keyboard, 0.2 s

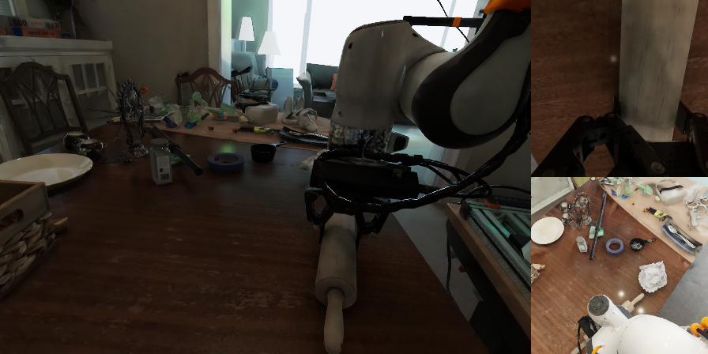R 150 307 427, 1 100 1, -97 1 25, 58. Camera 326, 3 41 91, 100 -6 0

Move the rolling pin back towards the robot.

> x40
